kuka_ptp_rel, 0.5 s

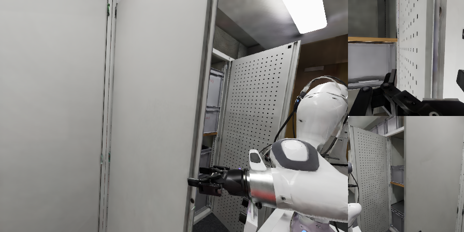R joints 72 0 15 -127 -93 117 125, 234 591 601, 91 33 -25, -34 94 0, 88. Camera -48 903 832, 80 -59 -9, -58 -81 9

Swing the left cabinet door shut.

PTP_REL {A1 -0.57, A2 -3.13, A3 -0.60, A4 -3.52, A5 0.33, A6 0.59, A7 0.52}
GRIP(87.3)
